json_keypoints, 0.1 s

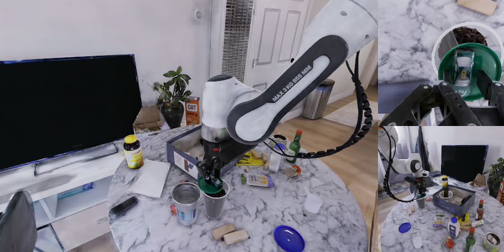R 581 211 145, 0 0 -100, 10 100 0, 40. Camera 291 609 589, 64 -63 -45, -70 -71 -1
{"arm": {"points": [580.1, 211.9, 265.4, 577.7, 181.5, 145.5, 583.4, 241.2, 145.3]}}

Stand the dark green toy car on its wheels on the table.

{"arm": {"points": [578.4, 210.6, 266.3, 577.3, 200.6, 146.3, 579.2, 220.5, 146.3]}}
